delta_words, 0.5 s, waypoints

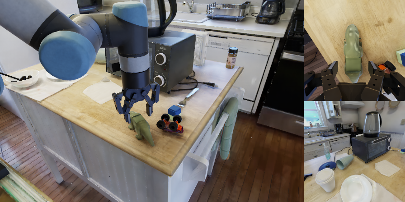R -48 351 459, 0 100 0, 88 0 48, 60. Camera 419, -1 55 84, 100 2 0

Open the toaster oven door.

R left 1 up 41 away 67 tipaway 2 ccw 6 tipright 8 open 1
